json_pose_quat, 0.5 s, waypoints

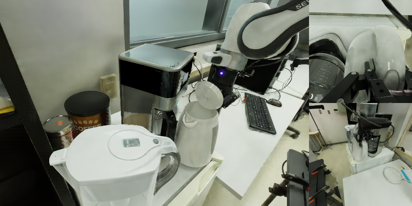R 531 -12 311, 2 15 -99, -99 17 0, 34. Camera 430 525 650, 46 -70 -55, -80 -59 7
{"arm": {"position": [0.531, -0.012, 0.311], "rotation": [0.058, -0.643, 0.762, 0.050], "gripper": 0.034}}

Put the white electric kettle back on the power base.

{"arm": {"position": [0.524, -0.013, 0.327], "rotation": [0.059, -0.644, 0.761, 0.051], "gripper": 0.000}}
